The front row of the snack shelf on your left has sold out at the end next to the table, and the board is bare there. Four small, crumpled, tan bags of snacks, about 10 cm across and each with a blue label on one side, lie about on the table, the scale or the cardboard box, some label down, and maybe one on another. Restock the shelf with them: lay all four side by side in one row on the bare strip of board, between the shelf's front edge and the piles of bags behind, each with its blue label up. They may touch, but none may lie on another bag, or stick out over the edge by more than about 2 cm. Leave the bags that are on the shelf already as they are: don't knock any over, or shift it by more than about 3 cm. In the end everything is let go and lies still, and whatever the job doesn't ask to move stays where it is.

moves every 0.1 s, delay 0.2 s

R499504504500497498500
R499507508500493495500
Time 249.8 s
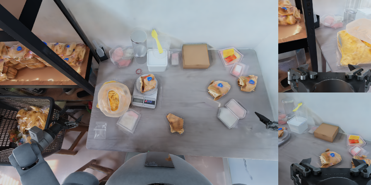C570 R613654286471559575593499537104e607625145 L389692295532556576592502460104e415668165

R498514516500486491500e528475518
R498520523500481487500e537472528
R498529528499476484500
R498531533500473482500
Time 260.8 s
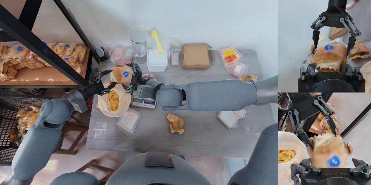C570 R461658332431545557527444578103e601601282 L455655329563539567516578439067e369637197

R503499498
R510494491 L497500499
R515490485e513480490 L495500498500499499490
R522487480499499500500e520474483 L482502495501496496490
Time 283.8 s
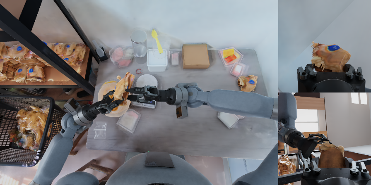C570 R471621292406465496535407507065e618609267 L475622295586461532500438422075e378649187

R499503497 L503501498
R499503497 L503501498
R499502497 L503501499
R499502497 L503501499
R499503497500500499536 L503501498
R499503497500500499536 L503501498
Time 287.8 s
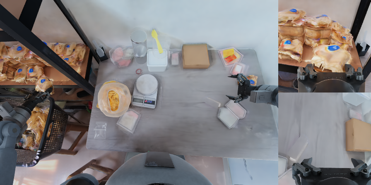C570 R601689323477585548502452587099e639603201 L350670326496552585599493509075e372618174

R561509519483509494500 L483525535498496503490
R561509518483509494500 L489524533
R559510517483509495500 L493524526
R560511515483509495500 L493523520
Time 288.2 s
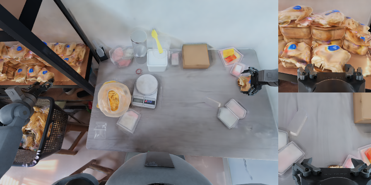C570 R623694329490596526509475596099e638598222 L342679342487555583599501516075e363612193

R551509513487507495500 L493521511
R542507510490506496500 L495519506
R527504505493505498500 L495515502
R517502504497503498500 L497510501
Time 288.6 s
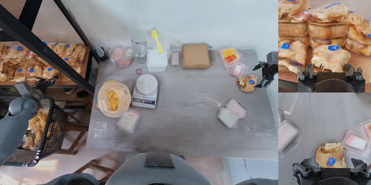C570 R642698334498600504517496598099e633596243 L342687350486555583599501516075e361608206

R508501501 L497505500500500500518
R502500500 L498503500499500500518
L497501500500499500515
L498501500500500500505
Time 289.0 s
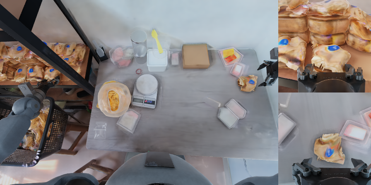C570 R648699335500600500520500598099e630596250 L341690351486555582599501516081e361606209

L498501499
L498502499
L499501499
hold
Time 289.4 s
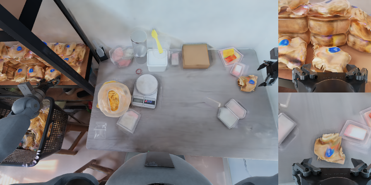C570 R648699335500600500520500598099e630596250 L341690351486555582599501516091e361606209

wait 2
R500505500 L500497496
R500509500499501500500 L501493491
R500518500 L504484484
R500523501 L506477479
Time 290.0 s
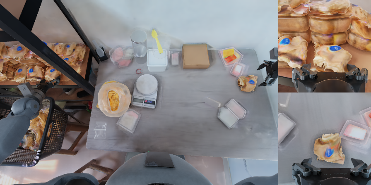C570 R648700335500600500520500598099e629597251 L340691349486556582599502516091e361607207

R501528499499501501500 L507473475
R501530499 L509472474
R501527499 L509477481
R500523499 L507483487
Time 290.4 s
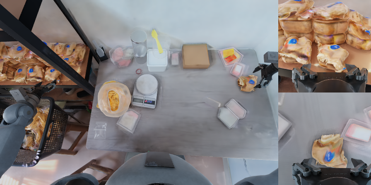C570 R648710336499600499521501598099e627600254 L341682339485556581599502516091e363612193

R500517499500501500460 L505491494
R501512499500501500460 L502497499
R501505500500501500460 L502499501
R500502501500500500460
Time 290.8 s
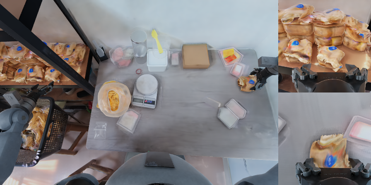C570 R648718335499600498522502598080e626604257 L343677335486556582599501516091e366615185

R499501500500500500460
R499501500500500500460
R499501500500500500460
hold
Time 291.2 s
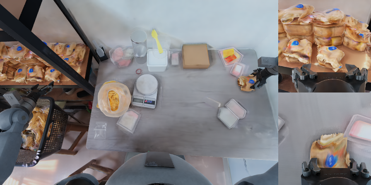C570 R649719335499600498522502598069e626605257 L343677335486556582599501516091e366615185

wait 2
R499495500 L501498497501501500500
R499489500 L502496494502502500500
R500475500 L502492487503505500500
R502464500 L503488483504508501500
R501453501 L503485478506509501500
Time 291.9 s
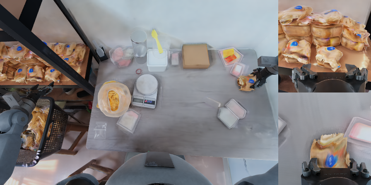C570 R648716335499600498522502598069e626603256 L344676333489554583599501513091e367615182

R499449501 L506483476506510501500
R489452501501499500490 L511483476506511502500
R479458500500498501490 L517482480506512502500
R460468499500495502490 L526483482505512503500
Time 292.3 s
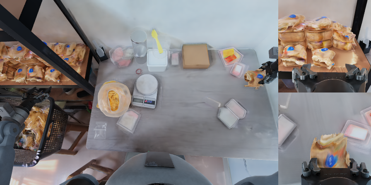C570 R647698335500600498522502598069e629596252 L347669324501547588600502498091e372615173

R449475499500493501490e501479491 L532482485505512504500
R436481496500492502490e499479495 L540483487505513503500
R431484496500491502490 L542483488505513503500
R428486496499491502490 L543483488505513504500
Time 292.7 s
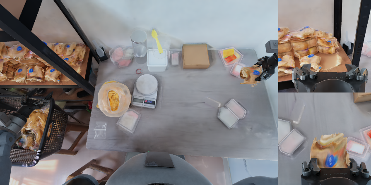C570 R631686334498600497516503599069e630589248 L359662317515540590598508480091e376615165

R428486496499491502490 L543482488506514504500
R429484496500491502490 L543482488506514504500e509507490
R430485495500491502490e487481514 L542483488505513504500e509508491
R429485496499491502490e483478519 L543483490504512503500
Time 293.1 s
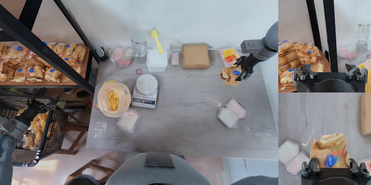C570 R603680332496600496505504600069e627583250 L377655312531535588591515462091e379615160

R432485496499491501490 L544485491503512504500
R432487496500491501490 L545491494501511504500
R431487496501491502490 L546495496499510504500
R430490496503491502490e474481522 L548499499496509504500
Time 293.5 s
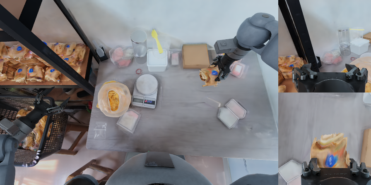C570 R574675331494600494493505600069e621577258 L395648309544533583582522448091e381616158

R431492496503490501490e471479523 L549501501495508504500
R432493495504489500490 L550502501495507505500e490501514
R431495496505489501490 L550502500494507505500e488502517
R430496494505489501490 L551499501495508504500
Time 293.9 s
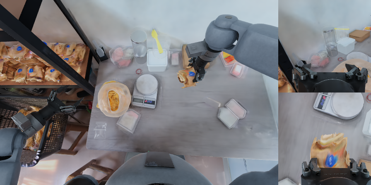C570 R545671329492600497479501598069e610571267 L413649309551541576574523437091e378614162

R430496494505489501490 L549500502495508504500
R430495495505489501490e456486522 L549501501495508504500
R431496496504489501490e452485520 L549501501495508504500
R433495498505489501490 L544501501495507504500
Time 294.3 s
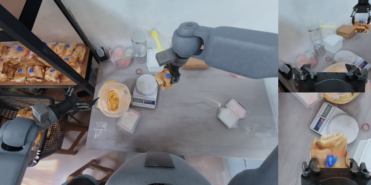C570 R515670327490599503465494593069e596568277 L433650309556550566566521428091e372613171

R431494499505490502490 L538500501496506504500
R436495498505491501490 L527500500498504502500
R442495499505492501490e455494509 L518500500499503501500
R458496500503494501490e465494505 L508500500
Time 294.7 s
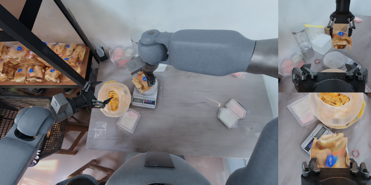C570 R487668325488599508450487586069e576565285 L450651310558558557558520421091e365610186

R470496502502496501490 L503500500e498491504
R486497504 Le499492501
R495497502
R500498502
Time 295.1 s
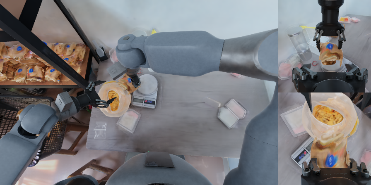C570 R471668325486598511444483581069e563564287 L453651310559558556557520420091e364608189

R500498501
R500499501
hold
hold
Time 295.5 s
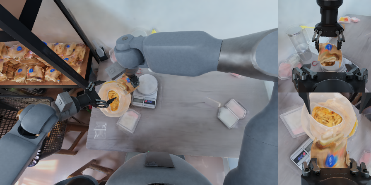C570 R471667325486598511444483581069e563564288 L453651310559559556557519420091e364608190

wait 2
L503502502
L505505504501499501500
L510512508501499502500
L516516510501499502500
L519519511501499501500
L520521512501499501500
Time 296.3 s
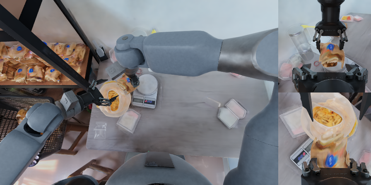C570 R471667325486598511444483581069e563564288 L455653314556558558558522422091e363607195

L518520512
L515517511
L509513511500500501460
L507511508499500501460
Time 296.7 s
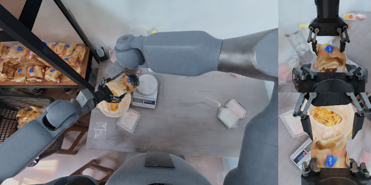C570 R471667325486598511444483581069e563564288 L463661319555558560559524423091e361605208

L504506504499500500460
L500503502500500500460
L499503500500500500460
L499503500500500500460
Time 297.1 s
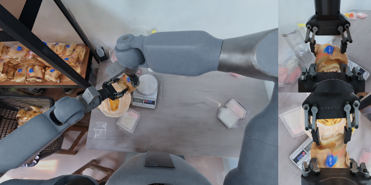C570 R471667325486598511444483581069e563564288 L466664322555559560558524422058e360604215

L499502500500500500460
L498502500
L498502500
L498502500
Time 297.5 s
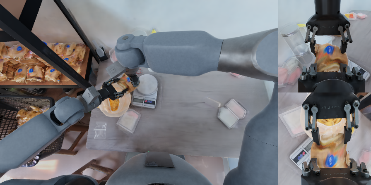C570 R471667325486598511444483581069e563564288 L466664322555558560558524422057e360604215

L498502500
L498502500
R499499499500500500533 L498502500
R499499499500500500533 L498502500
R500500500500499500528 L499502500
R503502503501500499510
R503501503
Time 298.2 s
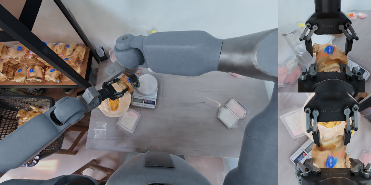C570 R470667324485598511444483581095e563564287 L466664322555558560558524422057e360604215

R501501502
hold
hold
R501498500
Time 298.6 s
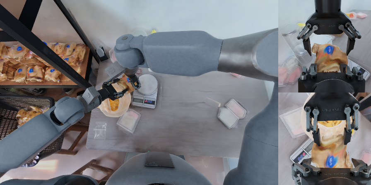C570 R470667325486598511444483581101e563563287 L466664322555558560558524422057e360604215

R501496500
R502486499 L497500500500499500490
R504477497 L495500499
R504466497 L482499496499496499490
R505461495 L471498494499494499490
R504465496 L454497492499491498490
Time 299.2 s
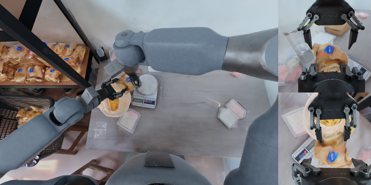C570 R472661324487598511444483581101e564560285 L463664322554558561560524423057e361604211

R503473498e503482487 L444495489499489497490
R501486498e500487491 L435495489499488497490
R501493501 L432495490498487497490
L429496491498486497490
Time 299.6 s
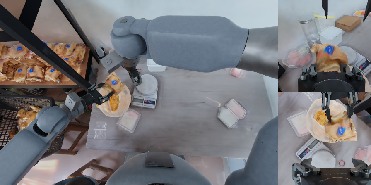C570 R473648322486598511444483581101e566553281 L444664317548558566570520431057e364606190

L430495490499486498490
L429496489499486498490
L429495489499487497490
L428496490498487497490
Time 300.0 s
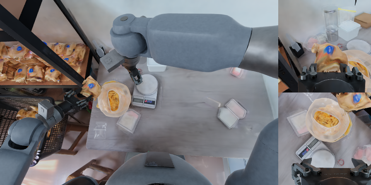C570 R473648323486598512444482581101e566552280 L416662312537558572583515446057e372607170

Re497494496 L427496490498486497490
Re497493496 L432498499499486497490
L437501508500487497490e495495506
L446506526500489497490e484496523
